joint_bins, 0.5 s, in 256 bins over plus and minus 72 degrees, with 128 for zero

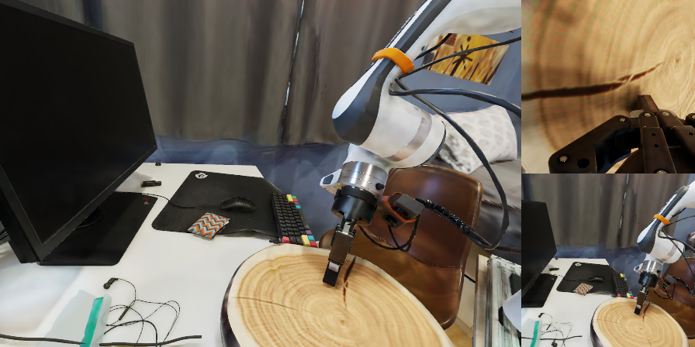R joints -4 10 28 -153 72 145 -60, 316 249 87, -17 60 -78, -23 75 62, 0. Camera 214 593 398, 62 -70 -36, -71 -69 12

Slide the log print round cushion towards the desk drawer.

112 111 116 119 125 97 117 116
